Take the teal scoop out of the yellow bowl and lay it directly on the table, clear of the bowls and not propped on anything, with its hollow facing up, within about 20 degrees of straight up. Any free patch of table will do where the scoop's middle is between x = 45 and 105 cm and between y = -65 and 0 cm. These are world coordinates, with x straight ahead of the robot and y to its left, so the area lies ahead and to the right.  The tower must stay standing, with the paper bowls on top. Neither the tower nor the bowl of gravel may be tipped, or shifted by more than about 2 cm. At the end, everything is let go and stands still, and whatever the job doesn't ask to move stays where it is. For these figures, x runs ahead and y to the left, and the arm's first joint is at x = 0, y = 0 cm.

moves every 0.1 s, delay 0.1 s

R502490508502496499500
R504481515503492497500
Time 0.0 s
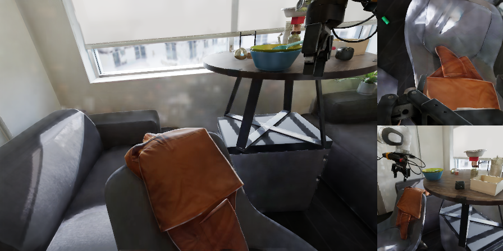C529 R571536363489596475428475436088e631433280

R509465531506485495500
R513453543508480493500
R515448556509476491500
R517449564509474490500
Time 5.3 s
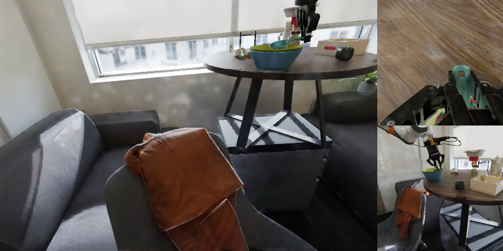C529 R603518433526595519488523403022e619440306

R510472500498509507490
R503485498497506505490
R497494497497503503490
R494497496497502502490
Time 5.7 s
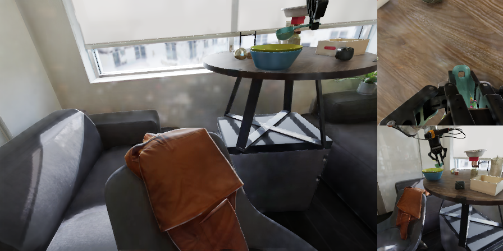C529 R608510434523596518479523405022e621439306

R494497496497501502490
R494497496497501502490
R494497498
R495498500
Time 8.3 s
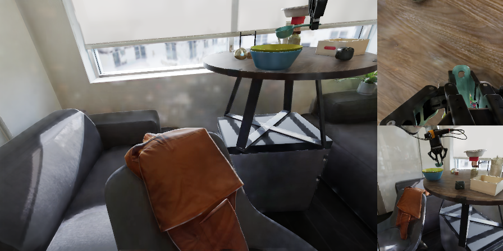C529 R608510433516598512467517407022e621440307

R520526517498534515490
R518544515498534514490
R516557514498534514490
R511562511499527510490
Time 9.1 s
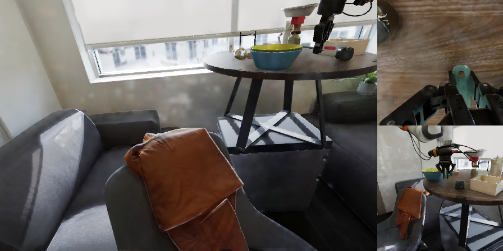C529 R618533436496600506425501434022e623444315

R498519500501504500490
R499513501502503500490
R498511502502503500490
R498510501501503500490
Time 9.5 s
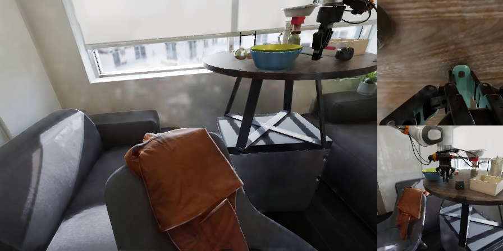C529 R618538436495600506424500435022e623444316

R498509501501503500490
R498509501501503500525
R498509502501503499525
R498508502501503499525
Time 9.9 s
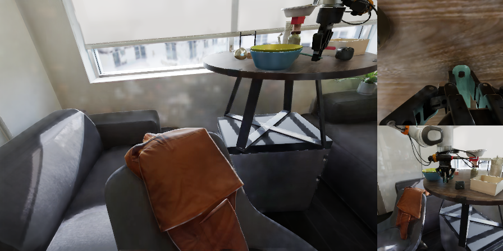C529 R618538436495600506424500435026e623444316

R499507502501503499515
R499499502501503499506
R499492501501503499500
R499476501501503499500
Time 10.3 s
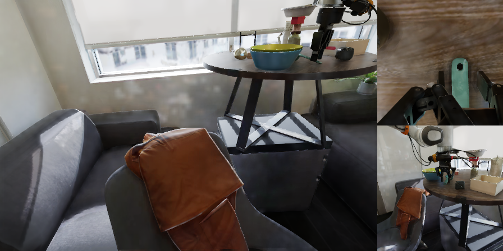C529 R618538436495600506424500435047e623444315

R500460500
R500449497
R502444496
R503452496500502498500
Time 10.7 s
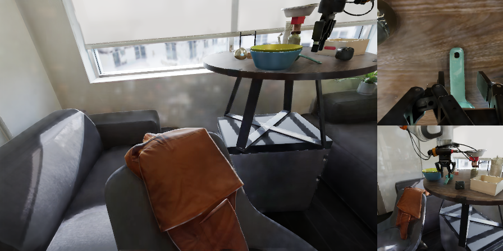C529 R617528436494600507424500435047e624443314

R504463497500502497500
R505480498499503497500
R505493499499503496500
R505501499498503496500
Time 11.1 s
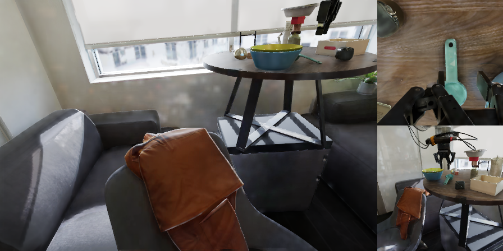C529 R617516436492599508424500435047e625441311

R505504499498503496500
R504504500499503496500
R504504501499503496500
R503503501499502497500
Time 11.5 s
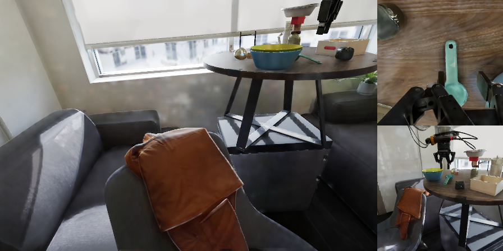C529 R618515435494600508423500436047e625441311

R501503501
R499502502
R499501502
hold
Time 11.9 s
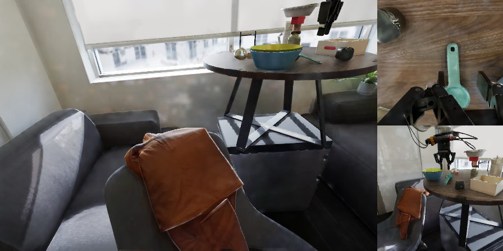C529 R618516435496600507422501437047e625442311

hold
hold
hold
hold
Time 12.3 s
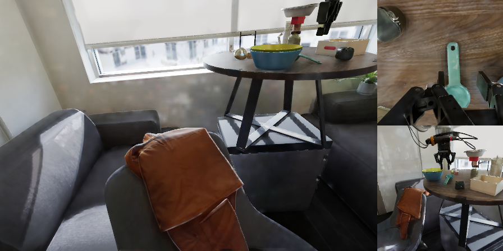C529 R618516436496600507422501437047e624442312

hold
hold
hold
hold
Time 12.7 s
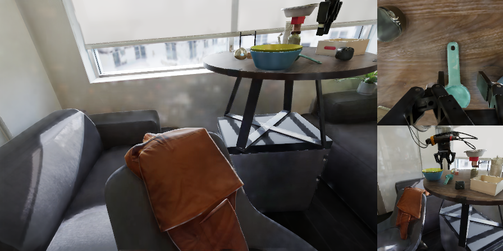C529 R618516436496600507422501437047e624442312

hold
hold
hold
hold
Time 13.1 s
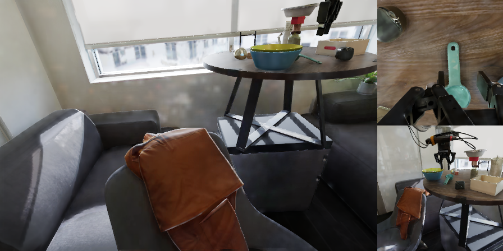C529 R618516436496600507422501437047e625442312

hold
hold
hold
hold
